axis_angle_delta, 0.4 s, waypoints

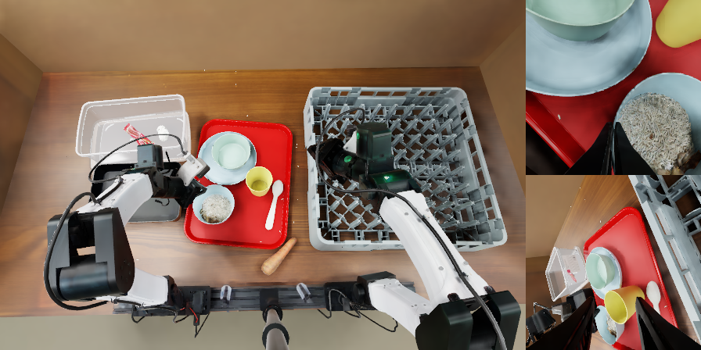R 340 -131 194, 57 50 -65, -34 -58 -74, 38. L 300 183 52, 20 -55 -81, -73 -64 26, 4. Camera 34 8 862, 35 -1 -94, -3 -100 0

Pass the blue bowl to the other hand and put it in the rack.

right position: 0.0 0.0 0.0; rotation: -0.84 -0.48 0.27 0.1; gripper: 3.9
left position: 1.9 0.7 5.7; rotation: 0.78 -0.02 0.63 5.6; gripper: 0.0
